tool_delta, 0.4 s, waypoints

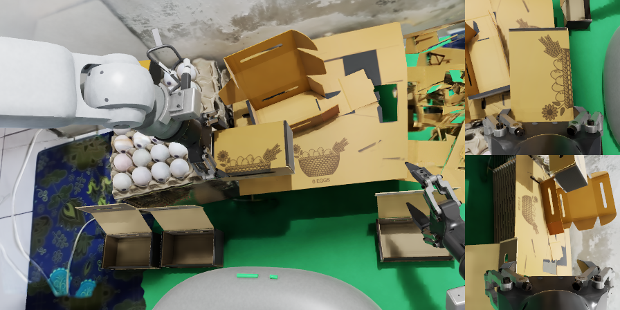R 77 739 198, -39 47 79, 0 -86 51, 97. L -246 709 282, 20 98 2, -1 2 -100, 88. Camera 1006, -30 89 35, 95 32 0

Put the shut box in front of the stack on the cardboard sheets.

R500500500 L585513566501500500497
